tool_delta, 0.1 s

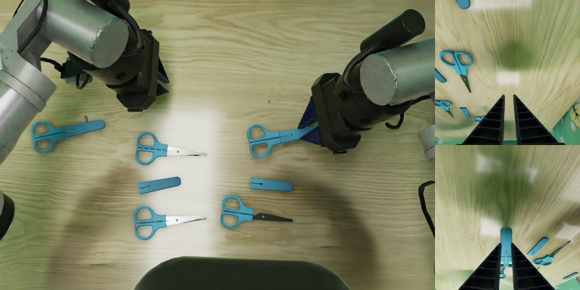R 143 1092 238, -32 95 -6, 19 0 -98, 17. L -88 1065 308, 28 96 -1, 4 0 100, 15. Camera 1136, 0 98 19, 100 0 0

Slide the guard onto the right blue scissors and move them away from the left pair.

R543538486497500491483 L512498493501500500499
